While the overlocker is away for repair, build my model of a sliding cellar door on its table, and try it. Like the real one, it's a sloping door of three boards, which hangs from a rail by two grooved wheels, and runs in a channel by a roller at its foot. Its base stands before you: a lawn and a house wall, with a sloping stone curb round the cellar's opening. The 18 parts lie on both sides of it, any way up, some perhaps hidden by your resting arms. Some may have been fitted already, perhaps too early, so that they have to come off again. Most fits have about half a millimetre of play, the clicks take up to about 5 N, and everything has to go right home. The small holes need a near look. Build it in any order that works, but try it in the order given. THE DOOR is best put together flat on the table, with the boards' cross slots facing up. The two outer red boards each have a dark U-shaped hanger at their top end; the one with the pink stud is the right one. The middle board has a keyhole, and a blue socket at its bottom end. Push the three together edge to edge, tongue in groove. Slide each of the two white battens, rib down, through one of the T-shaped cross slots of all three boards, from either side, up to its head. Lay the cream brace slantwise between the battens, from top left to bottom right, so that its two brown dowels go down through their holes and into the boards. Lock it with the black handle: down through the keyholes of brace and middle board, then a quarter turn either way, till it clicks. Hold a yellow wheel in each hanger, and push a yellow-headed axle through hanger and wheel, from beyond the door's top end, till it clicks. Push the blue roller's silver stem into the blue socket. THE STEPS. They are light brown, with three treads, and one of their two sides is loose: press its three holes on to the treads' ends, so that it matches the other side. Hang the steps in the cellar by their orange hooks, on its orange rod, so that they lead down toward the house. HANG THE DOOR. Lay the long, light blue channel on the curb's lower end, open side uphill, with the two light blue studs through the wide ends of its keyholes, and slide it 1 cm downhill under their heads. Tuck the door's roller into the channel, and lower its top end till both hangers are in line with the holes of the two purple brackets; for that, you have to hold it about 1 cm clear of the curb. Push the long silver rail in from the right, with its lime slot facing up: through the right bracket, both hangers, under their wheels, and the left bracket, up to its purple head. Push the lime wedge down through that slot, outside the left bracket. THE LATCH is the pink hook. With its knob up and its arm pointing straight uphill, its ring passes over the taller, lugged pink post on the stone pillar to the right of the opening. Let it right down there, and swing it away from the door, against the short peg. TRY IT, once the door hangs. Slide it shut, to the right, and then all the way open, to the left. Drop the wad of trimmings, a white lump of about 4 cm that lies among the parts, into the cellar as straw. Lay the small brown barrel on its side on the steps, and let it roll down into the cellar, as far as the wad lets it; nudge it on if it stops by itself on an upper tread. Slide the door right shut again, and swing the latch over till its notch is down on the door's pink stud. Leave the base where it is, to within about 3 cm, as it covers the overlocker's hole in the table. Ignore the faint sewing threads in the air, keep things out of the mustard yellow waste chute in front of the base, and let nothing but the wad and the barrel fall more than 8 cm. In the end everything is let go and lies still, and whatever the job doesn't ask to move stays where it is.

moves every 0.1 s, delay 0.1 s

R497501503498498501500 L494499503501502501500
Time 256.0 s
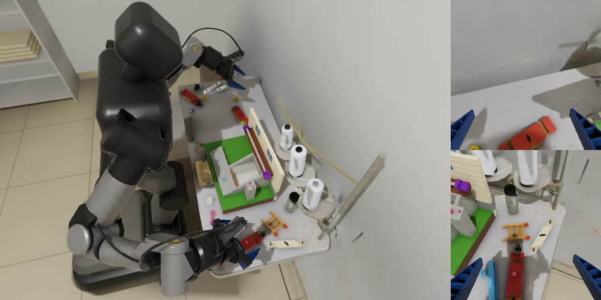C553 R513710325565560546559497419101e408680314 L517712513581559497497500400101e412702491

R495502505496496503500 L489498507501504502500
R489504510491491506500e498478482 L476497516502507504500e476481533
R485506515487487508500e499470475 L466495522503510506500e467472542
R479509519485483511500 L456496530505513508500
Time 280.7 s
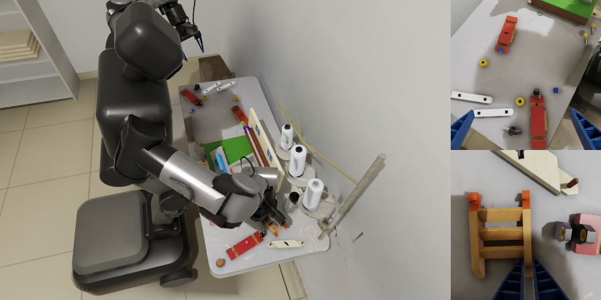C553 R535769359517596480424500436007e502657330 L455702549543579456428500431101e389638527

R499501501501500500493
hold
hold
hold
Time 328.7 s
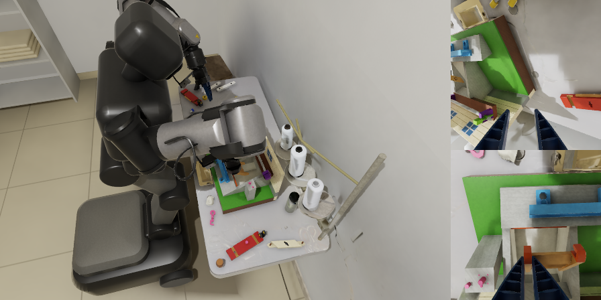C553 R505733398513599503472501596007e506614353 L477725494531578446511554584026e407622530

R505511501e506521490
R504511502
R505511502
R505511502
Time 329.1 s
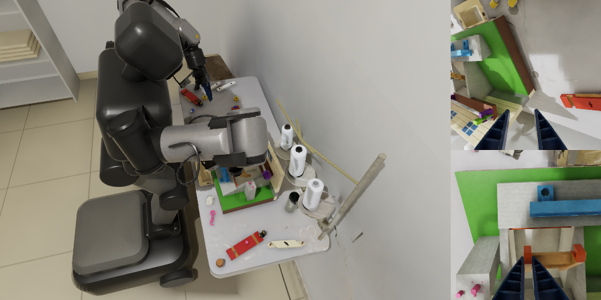C553 R508738399513599503472501596007e508620352 L477725494531578446511554584026e407622530

R505511501e503517493
R504510500e503518491
R503509501501501500493
R502504501
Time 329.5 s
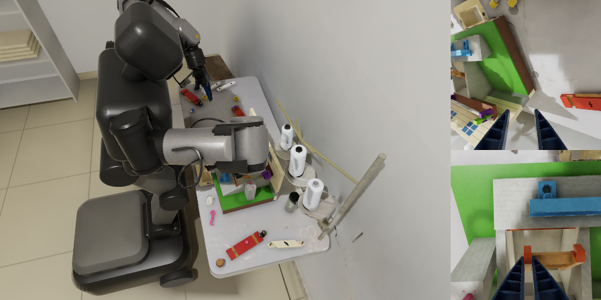C553 R509742399513599503472501596007e509626351 L477725494532578446511554584026e407622530

R501504500
R500506500e501512494
R500507500e501515492
R499507500
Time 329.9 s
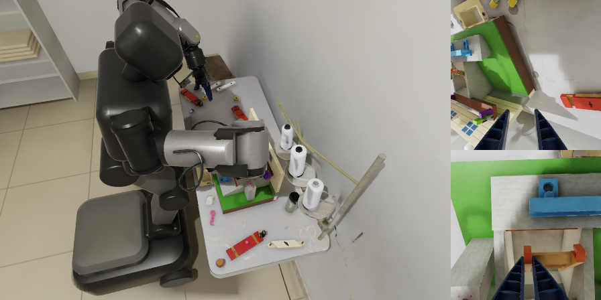C553 R509744399514599503472501596007e510629350 L477725494532578446511554584026e407622530

R500505499
R501505499
R501505500
R500504500e500511493
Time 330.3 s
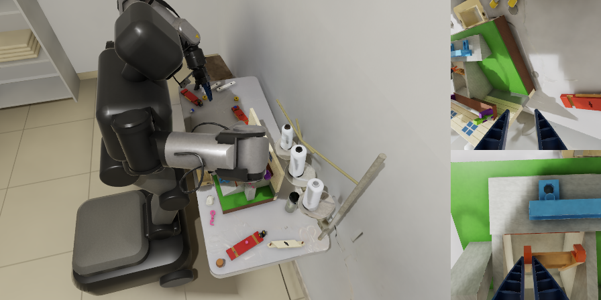C553 R510746399514599504472500596007e510632348 L477725494532578446511554584026e407622530

R500504499e500513491
R500504499
R500504499
R501504500
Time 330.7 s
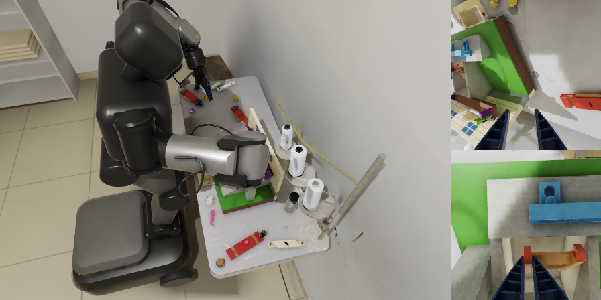C553 R509747399514599504472500596007e510635347 L477725494532578446511554584026e407622530

R500504500
R500504500e499510494
R500504499e499511493
R500504499
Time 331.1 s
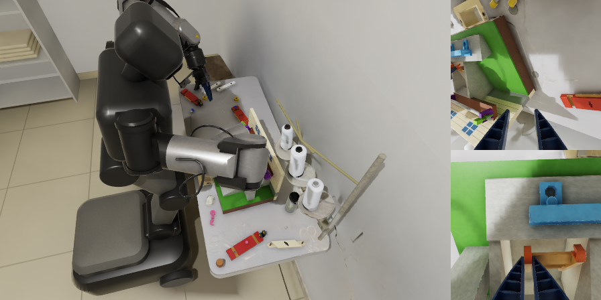C553 R509749399513599504472500596007e510638346 L477725494532578446511554584026e407622530

R501503499
hold
hold
hold
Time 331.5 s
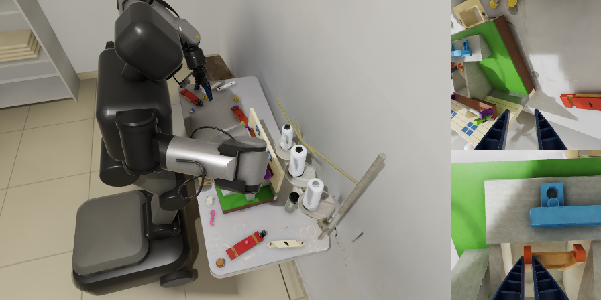C553 R509750399514599503472500596008e509639345 L477725494532578446511554584026e407622530

hold
R499501500501498500493
R498503500503497501493
R498503499502498501493
R499502499
R498502500
